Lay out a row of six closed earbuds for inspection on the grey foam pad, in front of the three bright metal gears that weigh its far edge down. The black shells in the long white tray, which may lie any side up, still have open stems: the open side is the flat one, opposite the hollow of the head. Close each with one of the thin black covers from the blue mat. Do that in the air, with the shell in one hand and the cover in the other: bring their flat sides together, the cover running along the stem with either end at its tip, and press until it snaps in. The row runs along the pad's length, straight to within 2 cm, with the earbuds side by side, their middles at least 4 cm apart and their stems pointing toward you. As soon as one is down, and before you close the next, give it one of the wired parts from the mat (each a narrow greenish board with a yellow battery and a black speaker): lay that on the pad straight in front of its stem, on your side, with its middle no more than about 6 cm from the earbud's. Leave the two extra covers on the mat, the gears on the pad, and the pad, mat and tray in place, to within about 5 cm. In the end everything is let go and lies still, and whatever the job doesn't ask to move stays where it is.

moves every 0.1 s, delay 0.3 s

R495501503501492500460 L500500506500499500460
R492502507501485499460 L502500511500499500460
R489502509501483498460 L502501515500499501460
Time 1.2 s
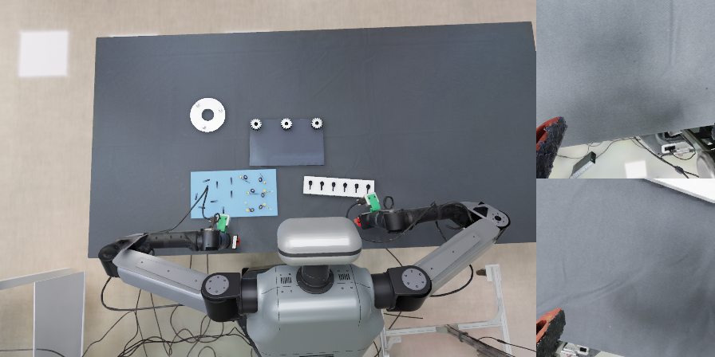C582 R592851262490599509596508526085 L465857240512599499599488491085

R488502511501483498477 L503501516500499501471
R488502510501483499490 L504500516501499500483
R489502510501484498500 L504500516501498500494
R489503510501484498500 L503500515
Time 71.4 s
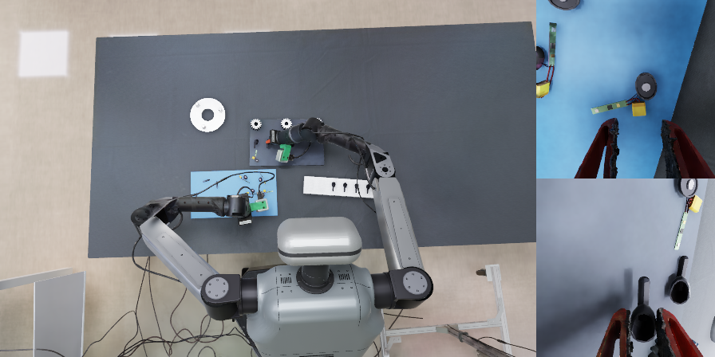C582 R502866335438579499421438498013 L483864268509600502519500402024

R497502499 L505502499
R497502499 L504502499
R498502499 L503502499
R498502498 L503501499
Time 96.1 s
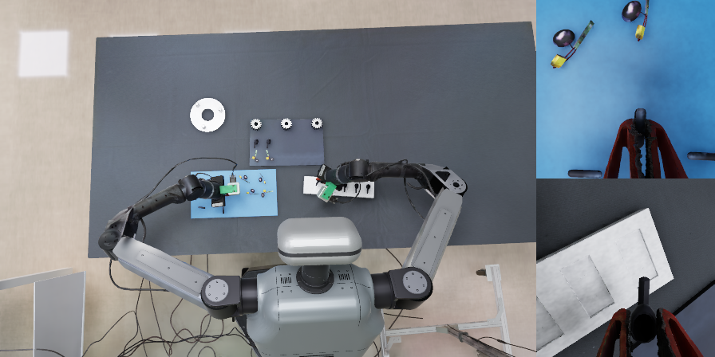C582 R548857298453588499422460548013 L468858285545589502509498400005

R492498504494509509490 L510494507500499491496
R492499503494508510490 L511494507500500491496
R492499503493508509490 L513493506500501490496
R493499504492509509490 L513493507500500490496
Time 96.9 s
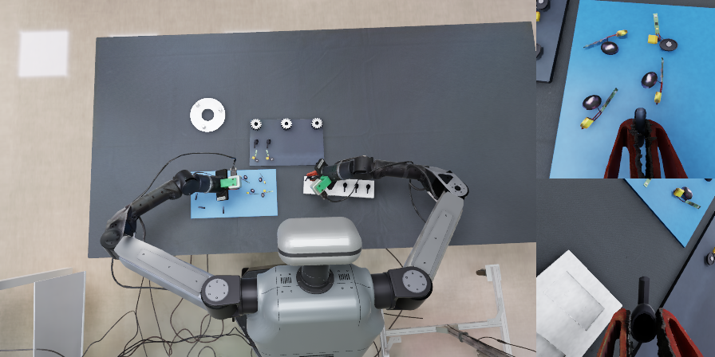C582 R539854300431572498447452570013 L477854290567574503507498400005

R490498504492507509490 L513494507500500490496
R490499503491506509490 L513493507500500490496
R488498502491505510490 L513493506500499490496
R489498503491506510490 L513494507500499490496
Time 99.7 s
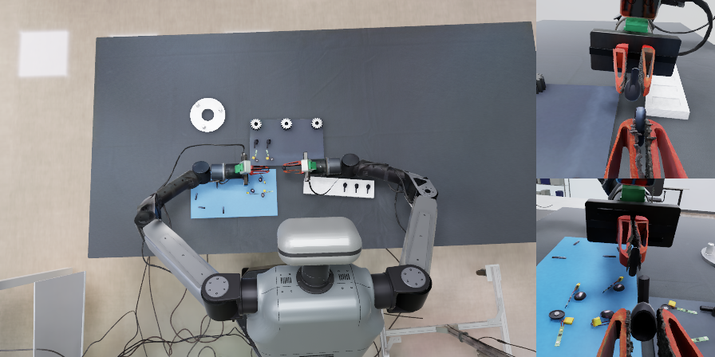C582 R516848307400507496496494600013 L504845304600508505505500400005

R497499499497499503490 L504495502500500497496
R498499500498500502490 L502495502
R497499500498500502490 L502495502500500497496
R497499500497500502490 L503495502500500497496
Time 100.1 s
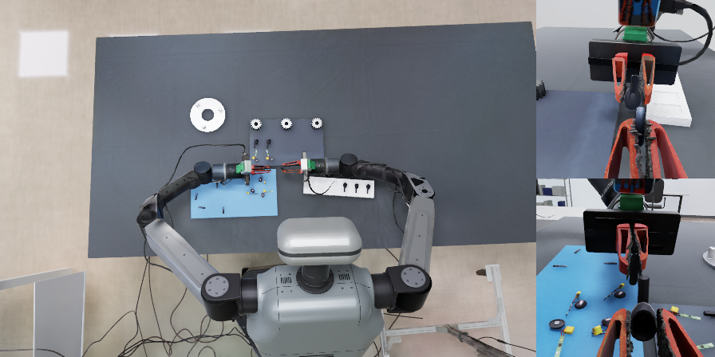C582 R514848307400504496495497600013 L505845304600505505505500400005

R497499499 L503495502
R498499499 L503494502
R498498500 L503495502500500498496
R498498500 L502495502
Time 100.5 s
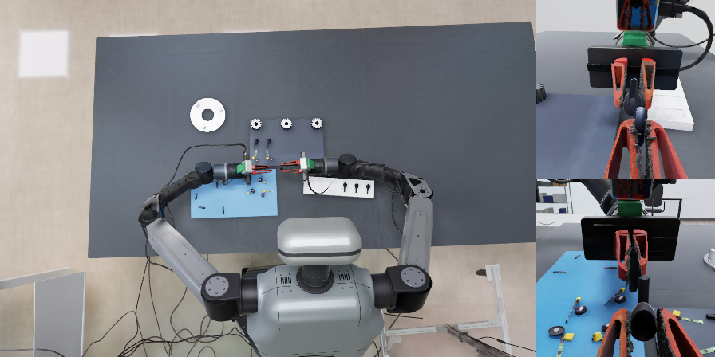C582 R513848307400502496496499600013 L506845304600503505505500400005

R497498500 L503495502
R497498500 L503494502
R498499500 L502494502
R498499500 L503494502
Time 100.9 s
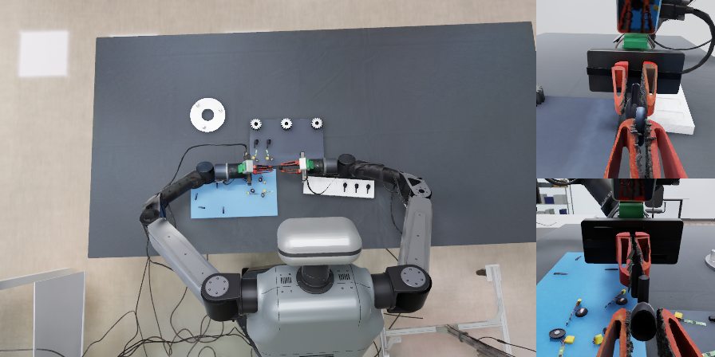C582 R513848307400502496496499600013 L507845305600502505505500400005

R497499501 L504494502
R498499500 L503494502
L502494502
L501494502
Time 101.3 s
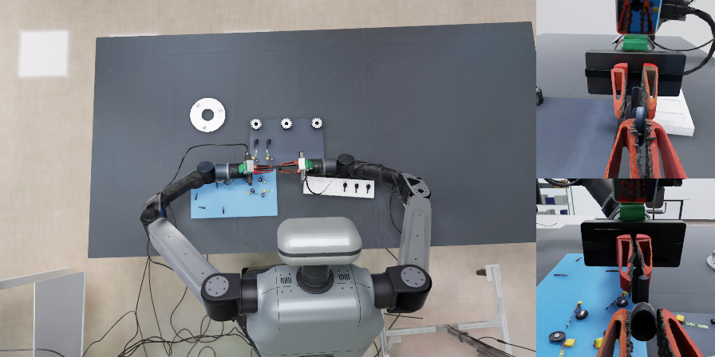C582 R512848306400501495495499600013 L508845305600501505505500400005

L501494501
L500496501
L499497502
L499497501
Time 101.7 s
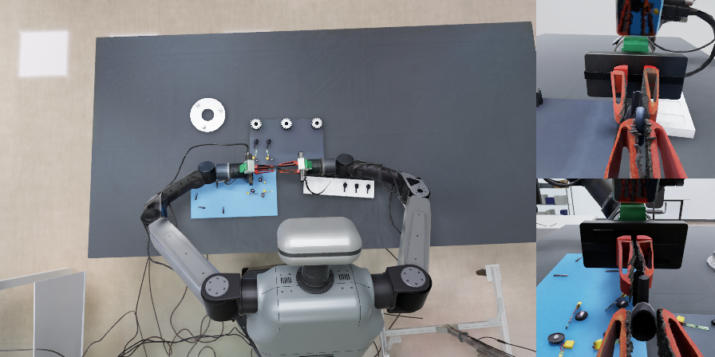C582 R512848306400501495495499600013 L508845305600501505505500400005

L500498501
hold
hold
hold
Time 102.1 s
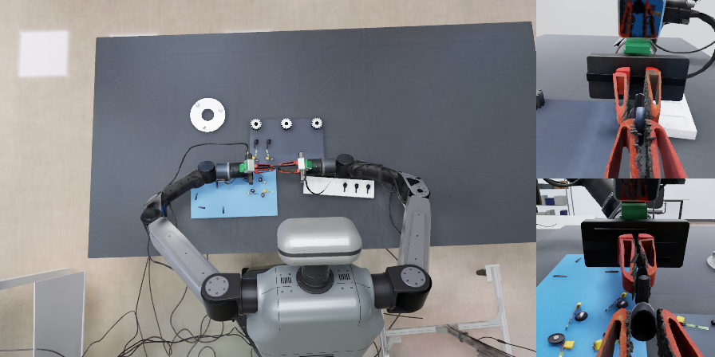C582 R512848306400501495495499600013 L508844305600501505505500400005

R499500501
R498500501 L501499500
R497499500 L502499500
R496499500 L503500500
R496499500 L504501500
R495499500 L505500500
R495500500 L505500499
R495500499 L506500499
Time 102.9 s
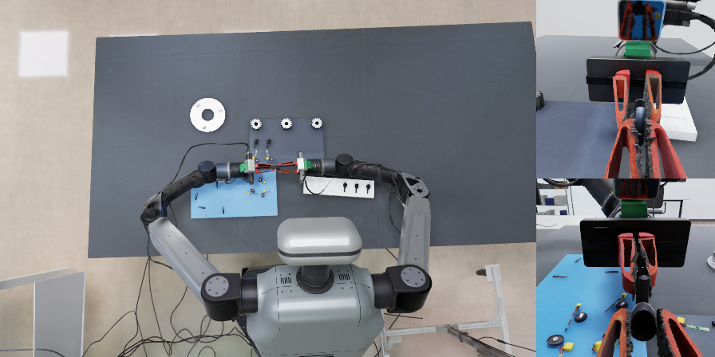C582 R511848306400501496496499600013 L509844305600501506506500400005

R495499499 L506500499
R496499499 L505499499
R497499500 L503500499
R497499500 L504500499
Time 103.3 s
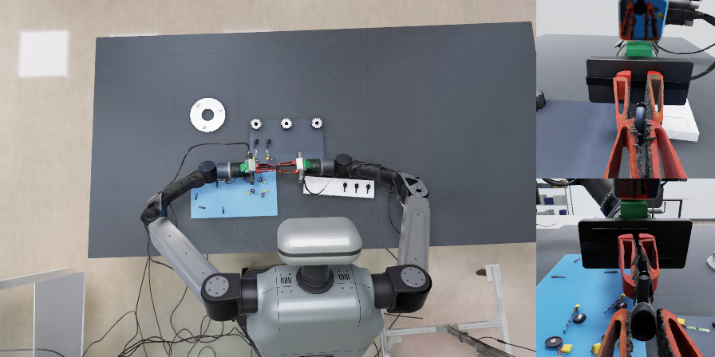C582 R510848307400501496496499600013 L509844305600501506506500400005

R497499499 L504500499
R497499499 L503499498
R497499499 L503499498
R498499499 L503499499
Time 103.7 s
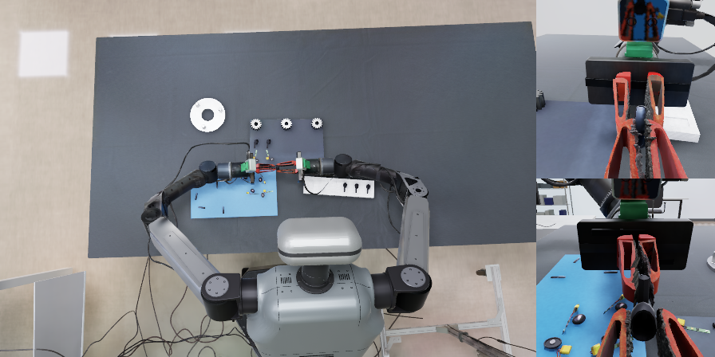C582 R510848307400502496496499600013 L509844306600501506506500400005

R498498498 L503500499
R498499498 L503500499
L503499499
L502499499
R498499499 L502499499
R498499499 L502499499
L502499499
L502499499
L502499499
L502500499
L502500499
hold
R500499499 L500499499500501499521
R501499499 L499499499500501499521
L499500500500500500514
R509503504 L488505505500497503500
R512504506 L483506507500496503500
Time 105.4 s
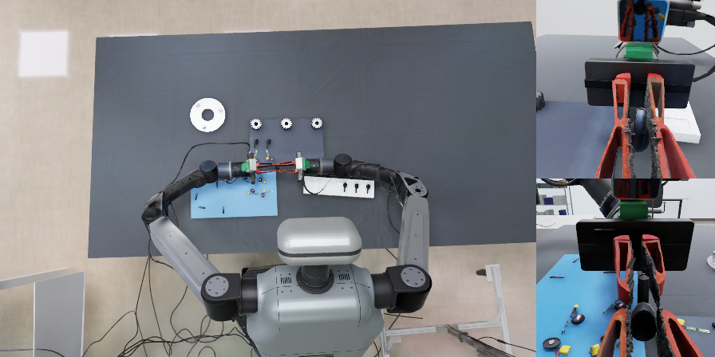C582 R508847306400501495495500600013 L513843304600499503503500400023

R512504506 L482507507500496503500
R510504505 L482507507500496503500
R506503503 L486505506500497503500
R503501501 L492503504
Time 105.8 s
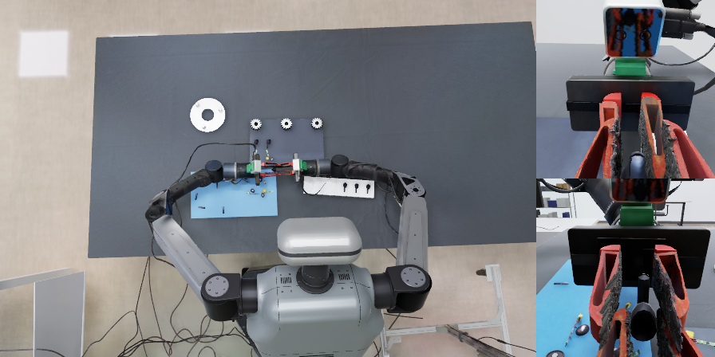C582 R508847306400501495495500600013 L514842304600498502502500400024

L496502502
L498501501
hold
hold
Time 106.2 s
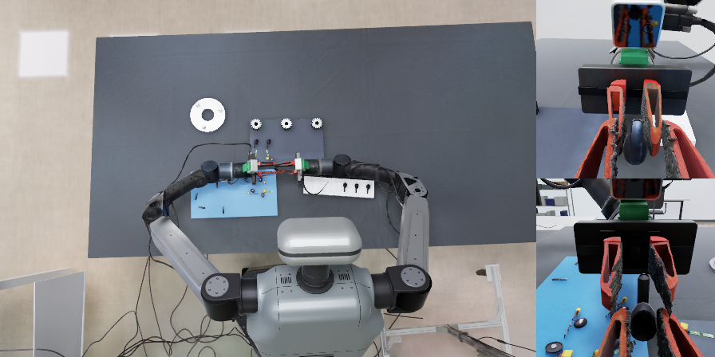C582 R509848306400501495495499600013 L511843305600500504504500400024

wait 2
R505500500 L495500500
R510500501 L490500500
R511503506504500498490 L486502499
R508504509507500496490 L486502497
R503503511511500493490 L488505495501500506500
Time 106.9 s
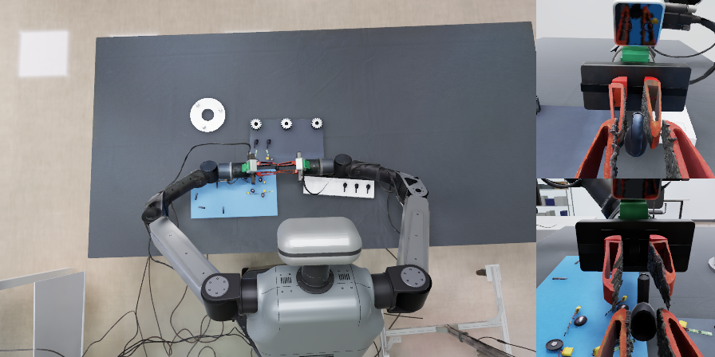C582 R511848307400501496496499600013 L509843305600500505505500400024

R502504514515500490490 L488507493502500513500
R501503514517499490490 L489504492502501516500
R499501512517497490490 L489501493503501516500
R499501512516497490490 L489501494504501517500
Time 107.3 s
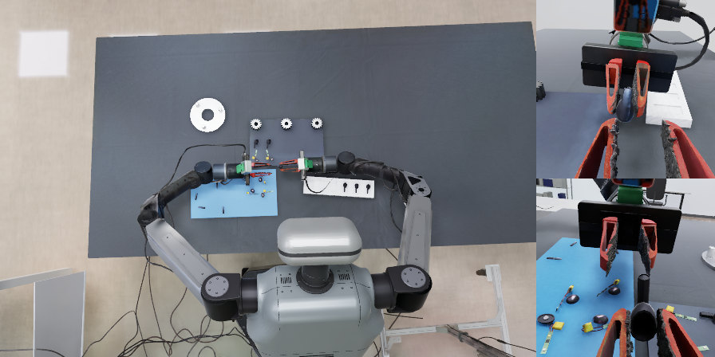C582 R513851310401512496494485599013 L504847303599510505505501400024

R498500512517496491490 L490502492504501517500
R497501511516495491490 L490501493504501516500
R497502512516495490490 L491501492503502516500
R496501512516494490490 L491501492504502517500
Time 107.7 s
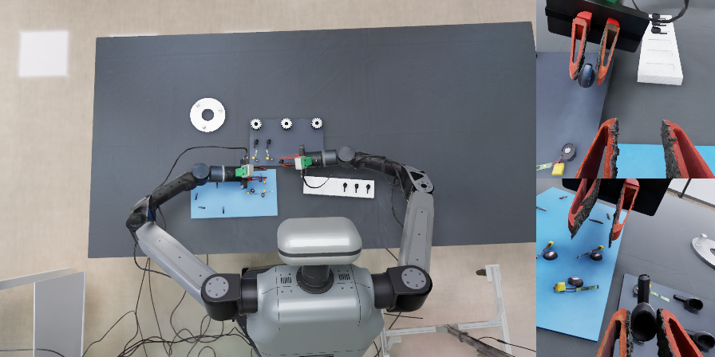C582 R514853315404527496486464592013 L500850300594535504503503400024

R496500512516494490490 L492501492504502517500
R495501511516493490490 L493502492504503517500
R495501511515492491490 L493502492503504517500
R496502511514492491490 L494502492503504516500
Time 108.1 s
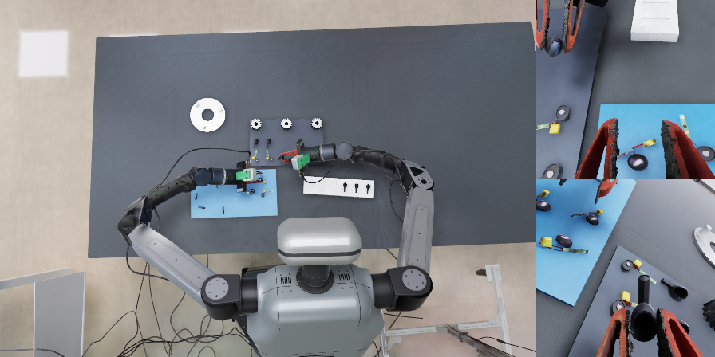C582 R514855319409542497473448581013 L496852297582557505502505400024

R497502512514492490490 L494502492503504516500
R496502512514491490490 L495503491502504517500
R495501513514491490490 L496502491502504517500
R495502512514490490490 L499502491502505516500
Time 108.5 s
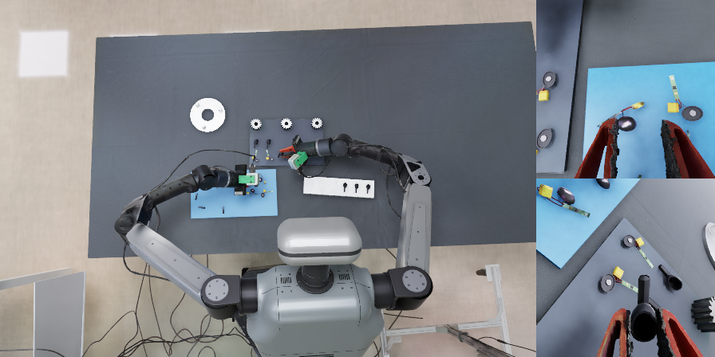C582 R514858323417555497456437564013 L491855294565576504498507400024

R496502511513490490490 L499502491501505516500
R496500507507494494490 L502500494501503509500
R495500507506494495490 L504500495501504508500
R497503508509492493490 L498503493501503512500
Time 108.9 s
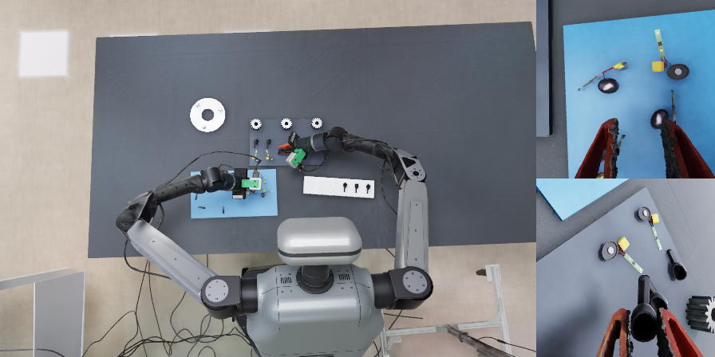C582 R514860328427568498439435545013 L487858290543590502493506400024

R496501508508493494490 L502502494501503509500
R495500507507492494490 L505500496500504505500
R497502508507492493490 L503500497500503504500
R496501507506493495490 L503500498501502503500
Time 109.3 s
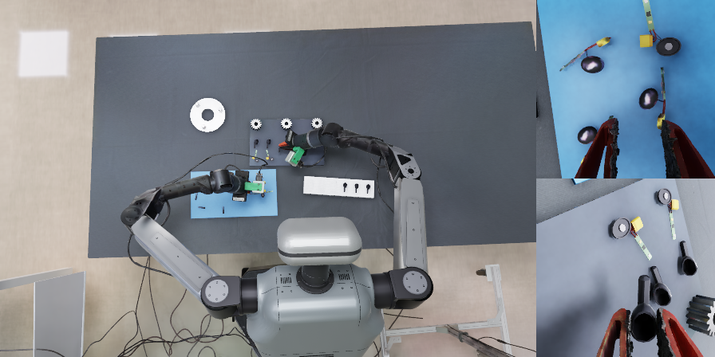C582 R514861330433574498430437532013 L485859288530595502490505401024

R495501505505494496490 L503500497501501503500
R496501504504496497490 L502500496500502504500
R496500504504496497490 L503501496500502504500
R498500504504496497490 L503501496500502504500
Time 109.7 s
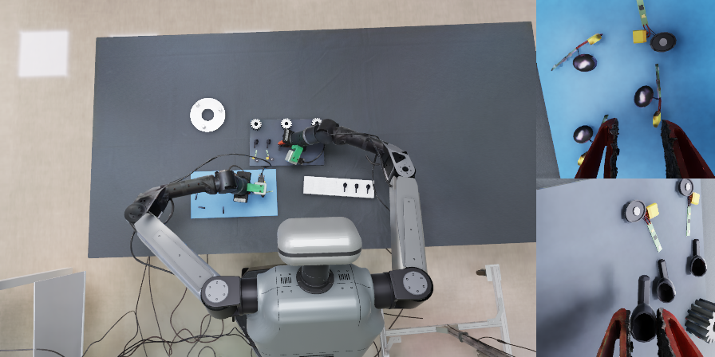C582 R514863333439580498422441519013 L484860288524597502489505401024

R497500504504496497490 L503501496500503504500
R497501504503496497490 L503502496500502504500
R497501503503496497490 L503502496500502504500
R497501503503496497490 L503502495499502504500
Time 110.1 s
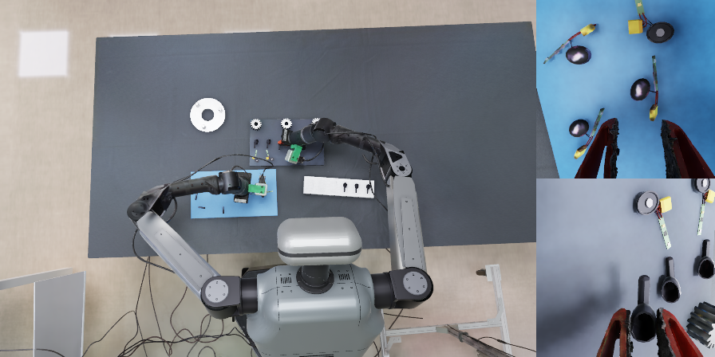C582 R514864334443582499419443513013 L484860287518598502488504401024

R497501503504495496490 L503503495499502504500
R497501504504495496490 L503503495499502504500
R496499502502497498490 L504502496
R496499502502498499490 L504502497500502502500
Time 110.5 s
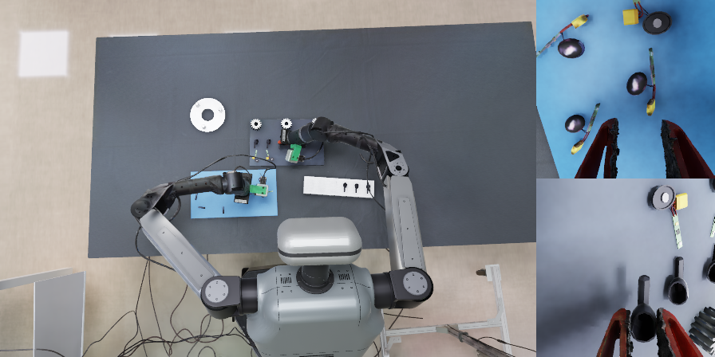C582 R514865335448585499415448504013 L483861287511599501486502401024

R498501503502497498490 L502503496500502503500
R498501502502497498490 L503503496
R497500501 L503503496499501503500
R497501501501498499490 L501503497500501504500
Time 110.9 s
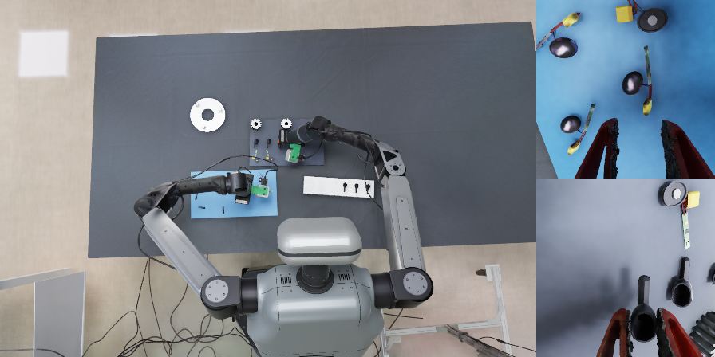C582 R514866335450587499413450500013 L483862286507600501485502401024

R498501501 L504502497
R497501501 L504503497499501502500
R497502500 L502503497499501503500
R497502500 L504503497
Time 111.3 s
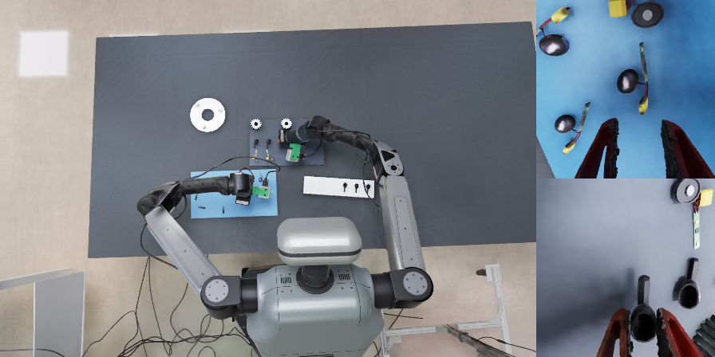C582 R514867336451587499413451498013 L483862286504600501485501401024

R497502500 L503503498
R497502500 L502504498
R498502499 L502503498
R498502499 L502502498
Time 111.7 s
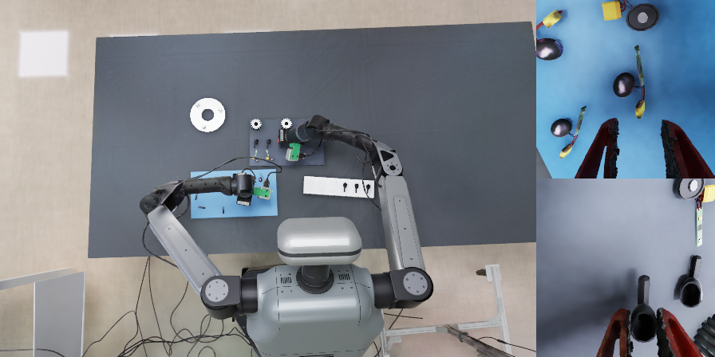C582 R514867336452588500413452497013 L483863285501600500484501401024

R498502499 L502501498
R498502498 L502501499
R497502498 L502501499
R497501498
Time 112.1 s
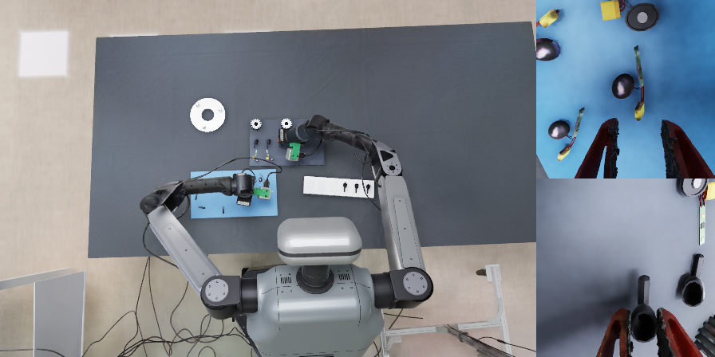C582 R514867337452588500412452497013 L483864285501600500484500401024

hold
hold
hold
R500500500501500500516 L500501500500500501491
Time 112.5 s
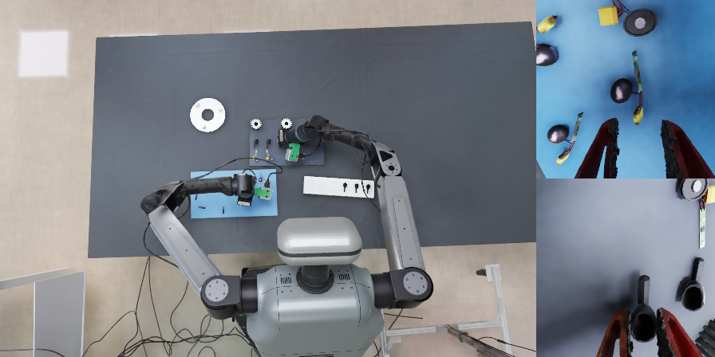C582 R514868336452588499412452497013 L483864285501600500484500401024

R500500500501500500516 L500503500500500501491
R501499500500500500511 L501504500500500500495
R502500500 L500504500
R503499500 L500503500
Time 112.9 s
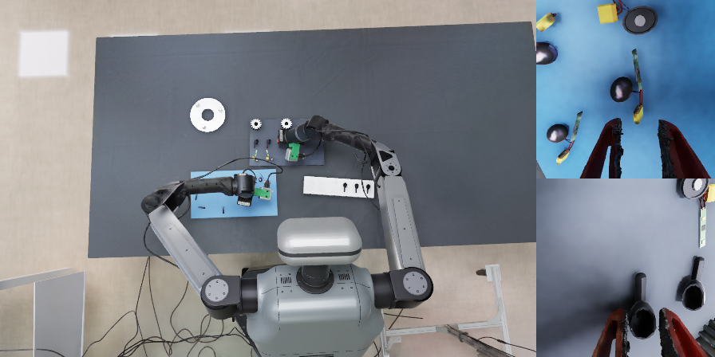C582 R513867336451587500413451497027 L483864285501600500483500401016

R504498499 L499503500
R506497500 L500503500
R507495501 L500503500
R506494502 L500502500
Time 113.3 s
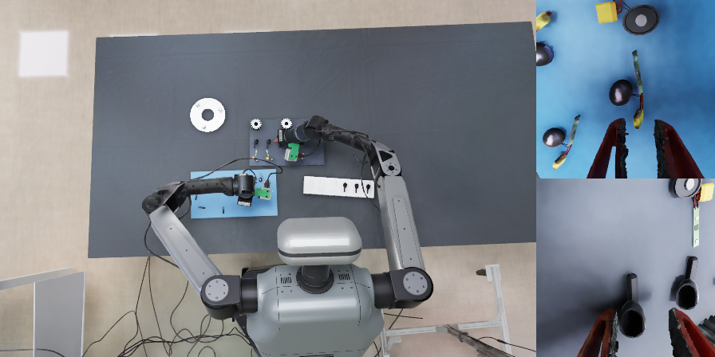C582 R513867336451587500413451497027 L483866285500600500484500401016

R505495502
R504494503 L501501500
R504493503 L501502500
R504493503
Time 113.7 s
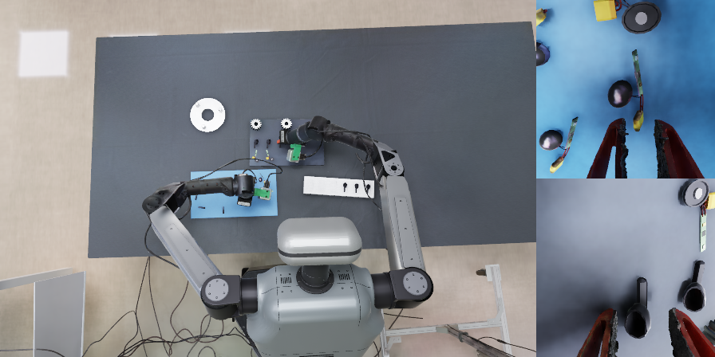C582 R515867335452587499413452497027 L483866285500600500484500401016

R504493503
R503493503 L500501500
R503493502
R503493502 L500502500
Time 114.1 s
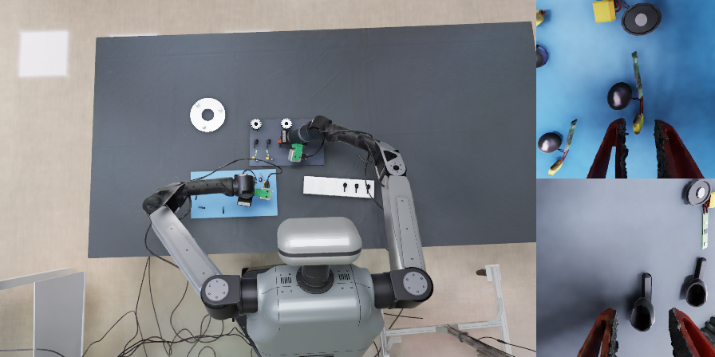C582 R517866335452588499413452497027 L483867285500600500484500401016

R503493503
R503493503
R503493503 L500501500
R503494503 L500502500
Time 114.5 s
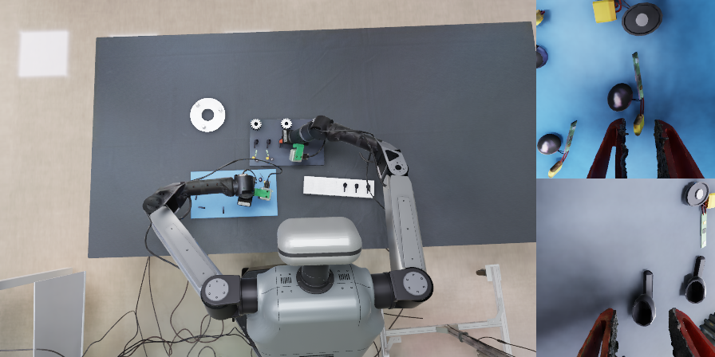C582 R518865335452588499413452497027 L483867285500600500484500401016

R503494503
R502494502
R501495502
R501495502
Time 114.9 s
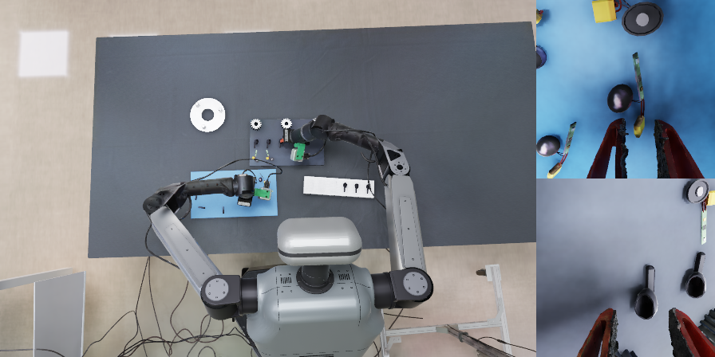C582 R519864336452588499413452497027 L483868285500600500484500401016

R501496502
R500496503
R500497502
R500498501
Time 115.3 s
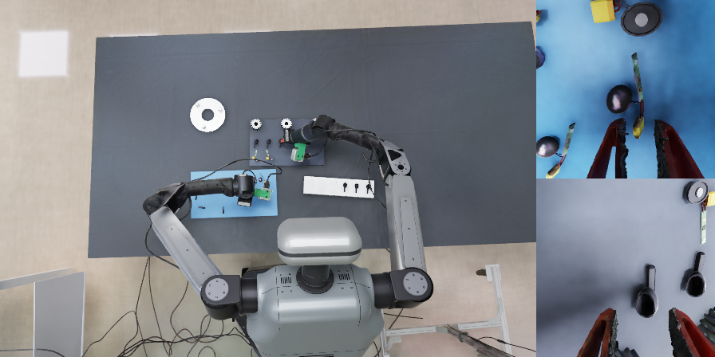C582 R519864336452587499413452497027 L483868285500600500484500401016

hold
hold
hold
L500500501500500501484
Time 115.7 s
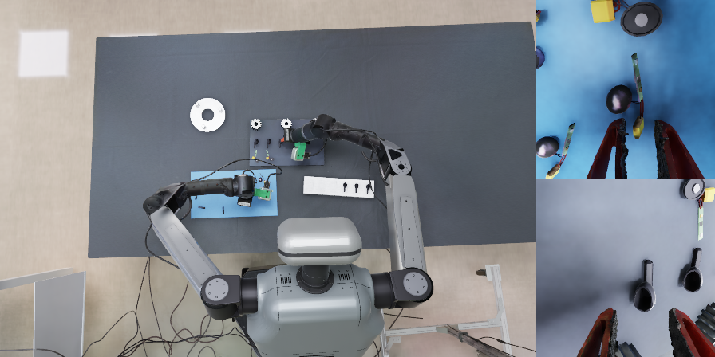C582 R519863336451587500413451497027 L483868285500600500484500401016

L500500500500500501484
hold
hold
hold
hold
